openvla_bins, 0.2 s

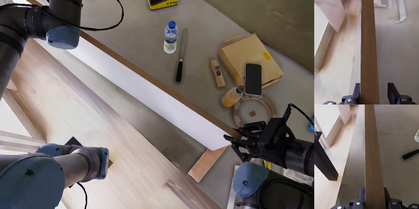R 227 93 636, -57 -16 81, 59 -76 26, 24. L -343 -306 769, -42 -3 90, 59 -76 26, 41. Camera 981, 0 -29 -96

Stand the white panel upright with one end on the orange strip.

128 130 133 132 128 128 0 128 130 130 132 128 127 120
